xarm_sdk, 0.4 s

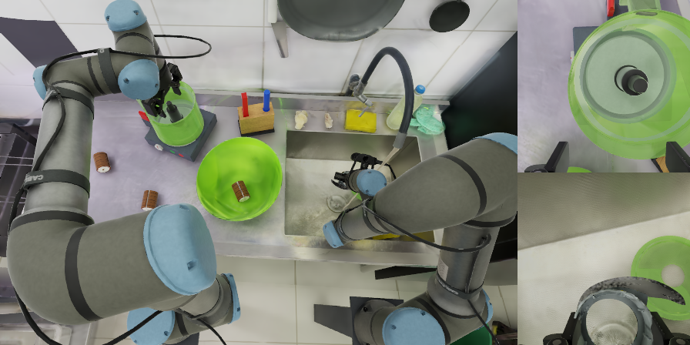R 505 -273 162, 41 -8 -91, -22 -97 -2, 59. L 574 348 503, 5 0 -100, 93 -37 5, 82. Camera 62 56 1223, 39 2 -92, 6 -100 0
right.set_servo_cartesian([504.8, -272.6, 162.3, -178.9, -24.8, -13.3])
right.set_gripper_position(576)
left.set_servo_cartesian([573.9, 347.7, 503.5, 177.2, -0.9, 68.1])
left.set_gripper_position(794)

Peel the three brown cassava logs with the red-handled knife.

right.set_servo_cartesian([470.4, -287.1, 216.8, -175.2, -36.6, 13.4])
right.set_gripper_position(189)
left.set_servo_cartesian([477.5, 292.0, 497.3, 172.5, -6.1, 26.8])
left.set_gripper_position(800)
